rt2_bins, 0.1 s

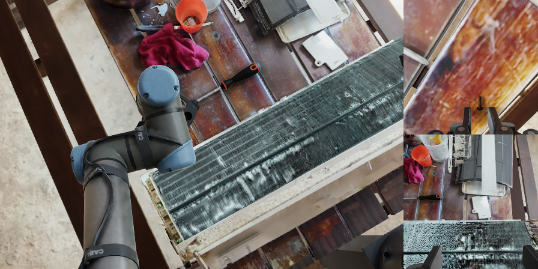R 374 -373 412, 46 -1 -89, -1 -100 1, 88. L 602 54 18, 12 8 -99, -57 82 0, 21. Camera 293 88 1109, 18 -10 -98, -49 -87 0

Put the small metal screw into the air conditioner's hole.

0 128 128 128 128 128 128 0 128 128 128 128 128 128 191
